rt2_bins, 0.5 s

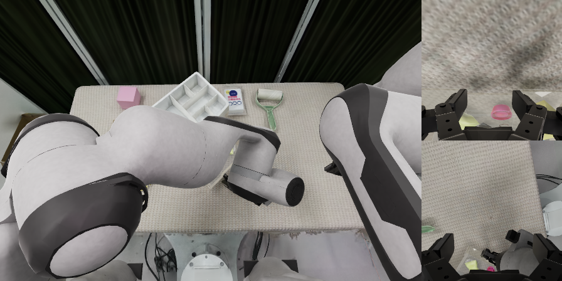R 322 -352 319, -4 2 -100, -96 26 4, 85. L 358 -140 28, 39 36 -85, -69 73 -1, 53. Camera 140 -55 837, 39 -1 -92, -2 -100 0

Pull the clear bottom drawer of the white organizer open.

0 128 128 128 128 128 128 0 129 129 128 128 128 128 79
